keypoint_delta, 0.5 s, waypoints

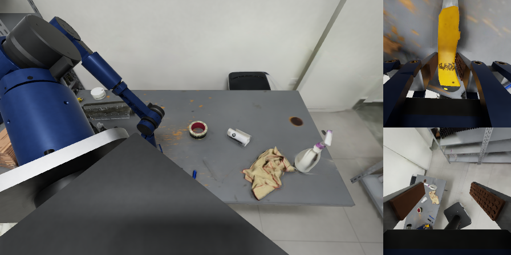R 573 103 -162, 37 81 46, 25 39 -89, 75. L -179 835 394, -3 100 -2, 92 4 38, 31. Base. Head 40 51. Camera 871, -1 78 62, 100 1 0

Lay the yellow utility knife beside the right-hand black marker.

R500499500500500500500501500 L530498463476498484532502528 B500500500 E499500
